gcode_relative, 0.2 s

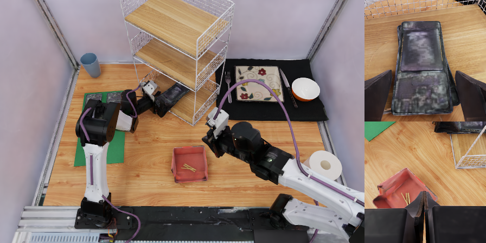R 219 -49 209, 59 70 -40, 77 -64 0, 0. L 502 110 44, 64 -75 -14, -76 -65 0, 86. Camera -162 5 971, 51 2 -86, 1 -100 -2

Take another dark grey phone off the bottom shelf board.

T2 G91 G1 X0.2 Y0.2 Z0.0 A0.0 B0.0 C0.0 S87.0
